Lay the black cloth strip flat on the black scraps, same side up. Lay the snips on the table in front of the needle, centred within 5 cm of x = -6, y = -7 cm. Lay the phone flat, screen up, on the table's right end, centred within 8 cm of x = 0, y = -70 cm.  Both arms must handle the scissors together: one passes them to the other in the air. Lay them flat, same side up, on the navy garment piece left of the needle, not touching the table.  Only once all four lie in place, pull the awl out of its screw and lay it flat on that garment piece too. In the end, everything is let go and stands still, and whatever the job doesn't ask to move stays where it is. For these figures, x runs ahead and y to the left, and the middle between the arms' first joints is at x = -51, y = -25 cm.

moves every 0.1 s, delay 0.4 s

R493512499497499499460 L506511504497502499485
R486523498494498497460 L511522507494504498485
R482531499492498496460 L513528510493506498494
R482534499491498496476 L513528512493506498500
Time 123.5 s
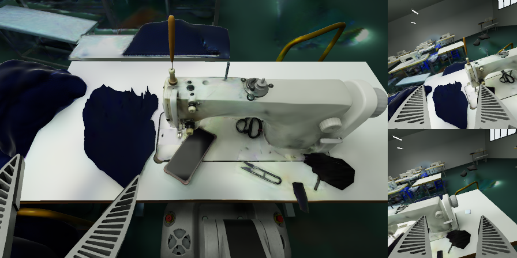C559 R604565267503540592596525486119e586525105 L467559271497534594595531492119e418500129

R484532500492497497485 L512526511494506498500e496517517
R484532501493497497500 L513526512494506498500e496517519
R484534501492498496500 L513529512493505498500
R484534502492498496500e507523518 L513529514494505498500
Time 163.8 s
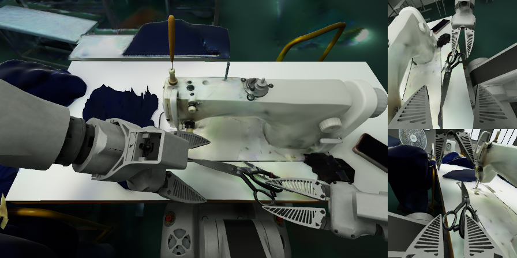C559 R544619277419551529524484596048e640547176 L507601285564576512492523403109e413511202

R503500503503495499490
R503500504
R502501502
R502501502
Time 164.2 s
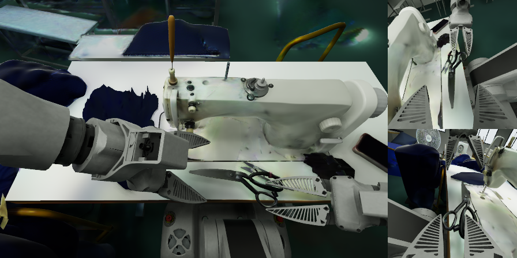C559 R545619275416552518508479597048e639547182 L507601285564576512492523403109e413511202

R502501502
R502501501
R502501501
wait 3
L508511502500501500460
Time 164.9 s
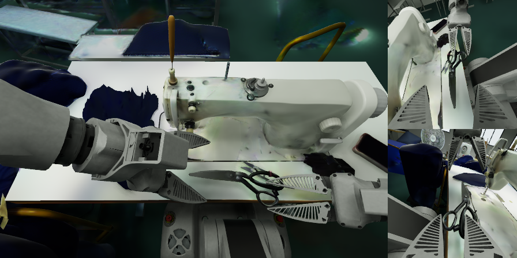C559 R545618276416552517505477597048e638548184 L507601285564576512492523403109e413512202

L516521503500501500460
L521523505500500499471
L520519506
L516517505
L513514505
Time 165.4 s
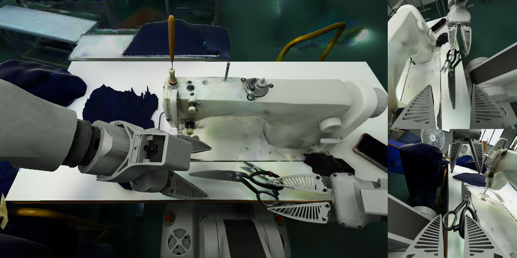C559 R545618276416552517505477597048e638548184 L510606285564576511491522403065e415514204

L507508503
L505506503
L505508503
L506508502
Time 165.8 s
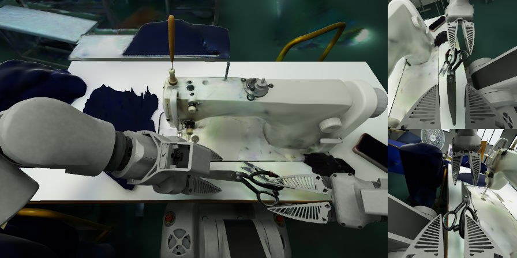C559 R545618276416552517505477597048e638548184 L516613286565575512491522403060e418520207

L505506502
L503506502
L503505502
L503505502
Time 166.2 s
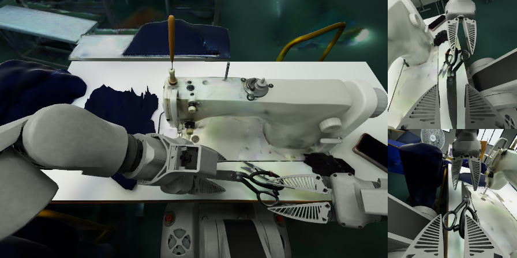C559 R545618276416552517505477597048e638548184 L519615286565575512491522403060e420523208

L503505502
L502505502
L501503502
L500502502
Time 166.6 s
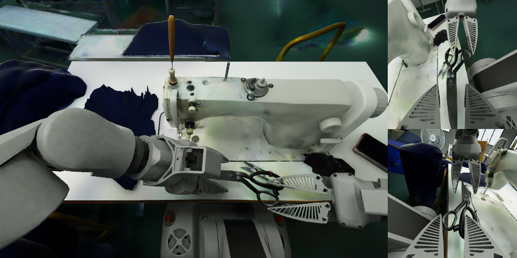C559 R545618276416552517505477597048e638548184 L520617287565575512491522403060e421524209

L500501501
hold
hold
L500501501500501501460
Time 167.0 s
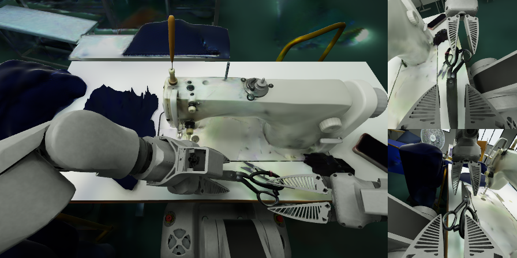C559 R545618276416552517505477597048e638548184 L521618287565575512492522403060e422525209

L500500500500501500460
L500500500500500500461
L500500501500500500469
L500500501500500500469
L499500501500500500469
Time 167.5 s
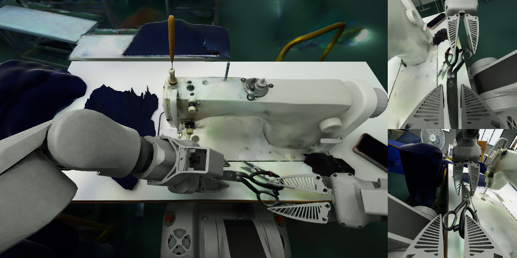C559 R546618276416552517505477597048e638548184 L521619287565576511491522403032e422525210

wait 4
R499500499499500500516
R499500499499500500516
R499500499499500500515
R499500500 L500499500500500500471
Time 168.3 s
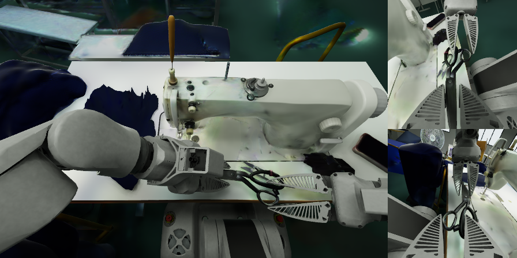C559 R546618276416552517505477597048e638548184 L521619287565575511491522403032e422526210

L501499500500500500471
L501499500500500500471
hold
hold
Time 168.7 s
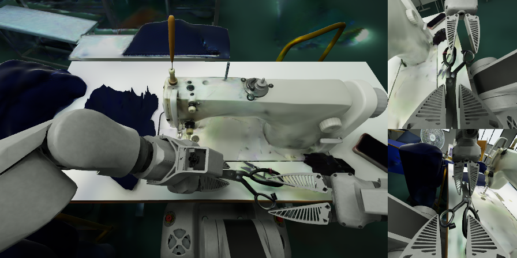C559 R546619276416552517505477597062e639547184 L521619287565576511491522403030e422525210

hold
R504489497
R509478495
R519481496499501499500 L487500501
R528492499497503497500 L475500502500499500490
R518503504495507495500 L465502500498496500490
R503508508494509494500 L463503498497494499490
R496508508495508495500 L466504498497494499490
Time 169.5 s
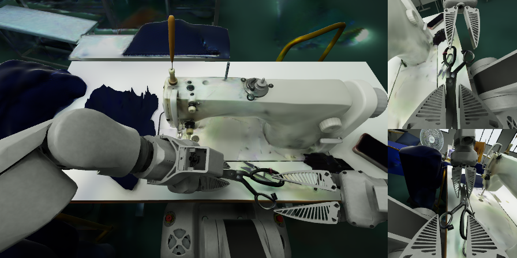C559 R550613276416552517507478597062e642544183 L520618288564576512491523403030e421524209

R495506510495508495500 L465505497497492499490
R495506511495508495500 L464504497497490499490
R494506511495508495500 L461506495496489500490
R494502507497505497500 L475505494497493500490
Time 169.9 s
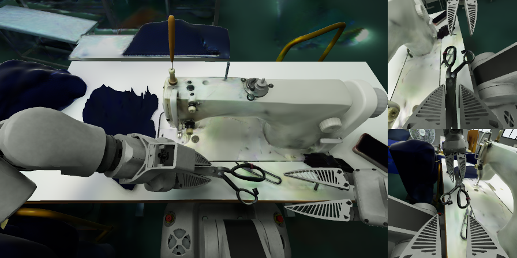C559 R555616278423560522517486598062e645541181 L506618289564575514497521402030e417520205

R494502508497505498500 L475505494496493500490
R495505510496507496500 L470502496496491498490
R494506512495508495500 L461504497496489499490e494492484
R494501509497505497500 L475505496497493500490e497499487
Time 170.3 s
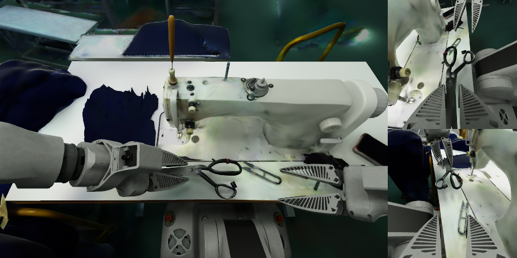C559 R554619282430566525526491596062e644542183 L494619289563575520509518402030e414516200

R494500509498505498500 L477508491496493499490
R494503509497506497500 L470505494496490498490
R494504509496506496500 L461505496495488499490
R495499508499504498500 L476506495496493500490
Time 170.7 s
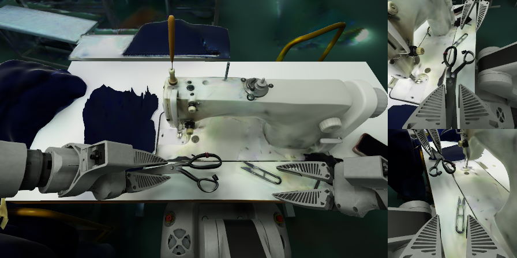C559 R554623286437573527535496594062e641545186 L482619289561575525522514403030e411512195

R495498508499503499500 L475505497497492500490e499503488
R496501507498504498500 L468502500497488499490e498503484
R496502508498505497500 L467511492495488498490
R497500505499503499500 L468510497495486498490
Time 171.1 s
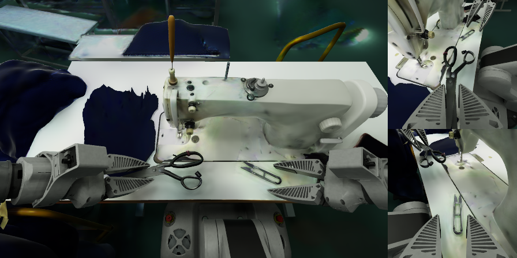C559 R553625288442577528543499590062e637547190 L471620288559576528534509406030e410509191

R496497503 L464506506496483499490
R498497502 L475505502497489499490e500506490
R499497502 L480506504497488499490e501512489
R499497502 L479507511497483498490
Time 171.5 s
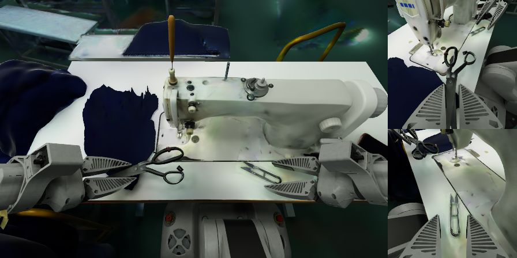C559 R552627290446579528547501588062e635549192 L458619290555576536550505413029e409510186

R499497502 L483506517497481499490
R499498502 L488504521498481499490
R499498501 L494502526500482499490
L496501529500482499490
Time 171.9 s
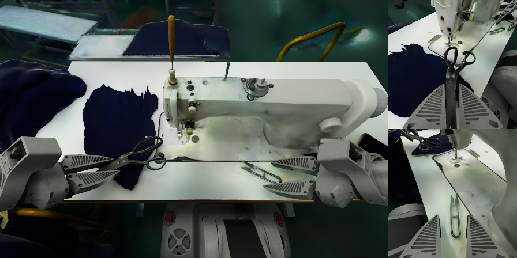C559 R552627290446579528547501588062e634549192 L447620294547577544567502425029e409511183

L499500530500481498490
L499500530500481498490
L500501530500482499490
L500500530500482499490
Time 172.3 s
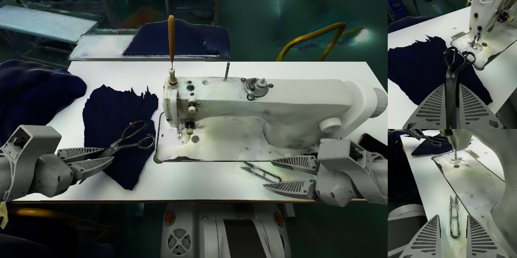C559 R552626291446579528547501588062e634549192 L442622303535577553582501443029e411516182

L504498519501489498490
L505500516501492498490
L500503517500490499490
L501504516500490499490
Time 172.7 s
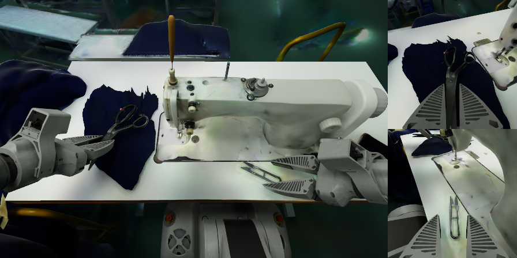C559 R552626291446579529547501588062e635549192 L439623314519578560595501468029e415525185

L503506509500494499490
L504510504
L502511501
L499507502500499500490
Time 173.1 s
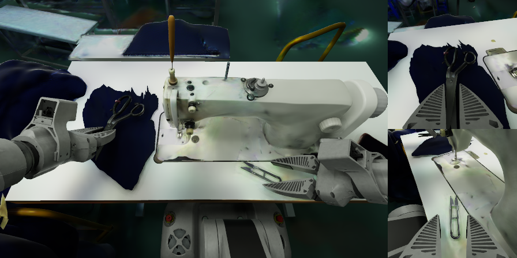C559 R552626291446579529547501588062e635549192 L439623322511577563598501482029e419532189

L499506502
L499506502500499500490
L499506502
L499505502501499500490
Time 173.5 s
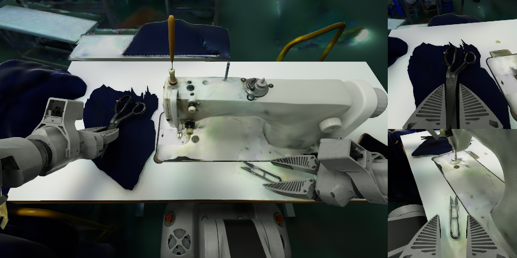C559 R552626291446579529547501588062e635549192 L440626323509577563599500486029e422535191

L499505502
L499504500
L499503499
hold
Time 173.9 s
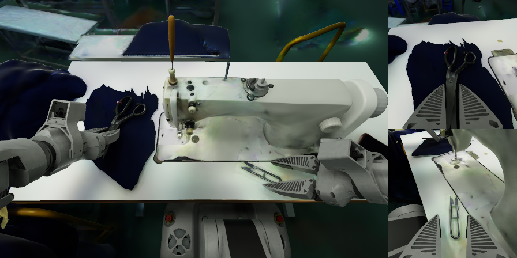C559 R552626291446579529547501588062e635549192 L440628324509577563599500487029e422536192

hold
hold
hold
hold
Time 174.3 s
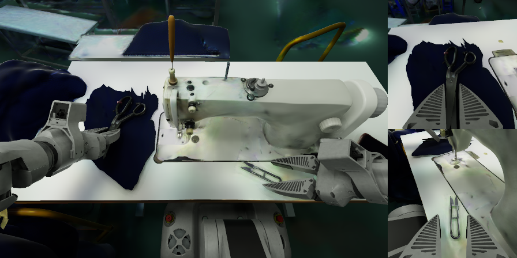C559 R552626291446579529547501588062e635549192 L440628324508577564599500487029e423536192

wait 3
R497503503500497499481
R495506505501495499481
R498505508501496499491
R501506506
R501507505
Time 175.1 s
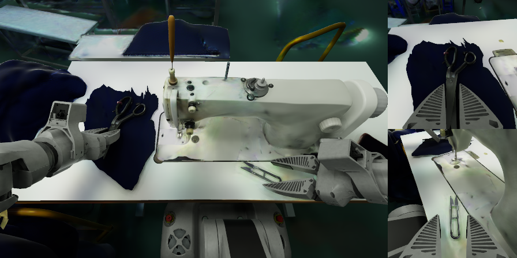C559 R551626290445579528547501588057e634549193 L440629324508577564599500487029e423536192

R501508502
R501508502
R502508502500499500500
R502508502
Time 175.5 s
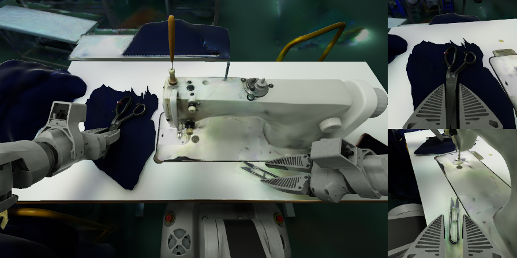C559 R549628292445579526543500590042e633549195 L440629324508577564599500487029e423536192

R502506502
R502504501
R502503501
R503503501
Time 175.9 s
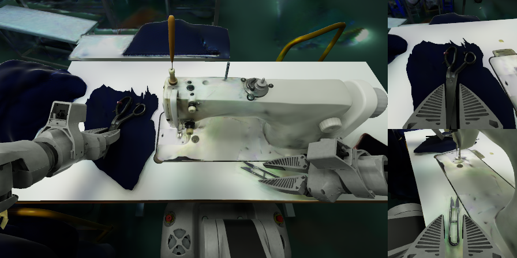C559 R549630292444579526542500591042e633549196 L440629324508577564599500487029e423536192

R503503500
R501502500
R501502500
hold
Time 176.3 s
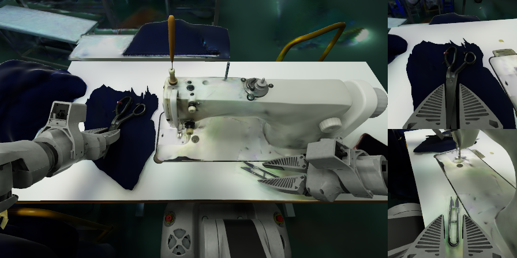C559 R549631293444579526542500591042e632550196 L440629324508577564599500487029e423536192

hold
hold
R500500500500500499460 L500500500500499500524
R500500500500500499460 L500500500500499500524
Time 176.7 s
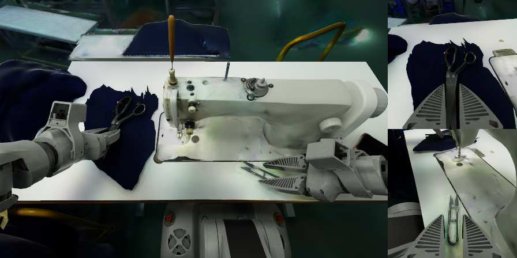C559 R549631293444579526542500591042e632550196 L440629324508577564599500487029e423536192

R501501500500500500476 L502499500499500500522
R500500500500500500478 L501500500
R500500500500500500478
R500501499500500500478
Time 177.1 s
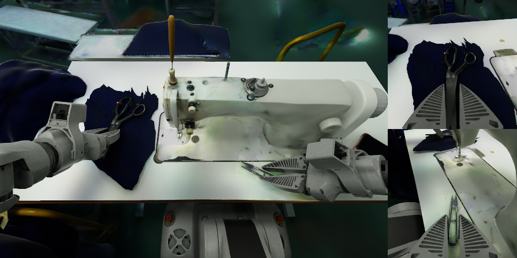C559 R549631293444579525542500591023e632550196 L439629324508577564599500488039e423536192

hold
hold
hold
R498489498 L500488495
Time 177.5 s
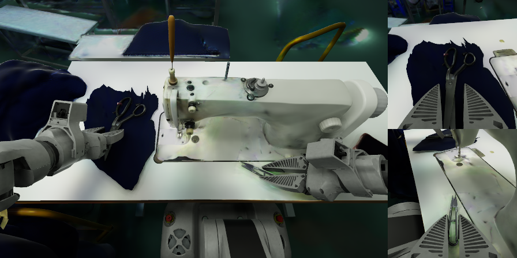C559 R550631293445579526542500591022e632549196 L440629324508577563599500488051e423536191

R495477495 L500475491501500499500
R481476495 L505468489504503499500
R470483494 L510470486506504498500
R467485494 L512473487506504498500
R464487496 L515476488507506497500
R461490497 L518474489510507496500
R459490498 L518475489510507496500
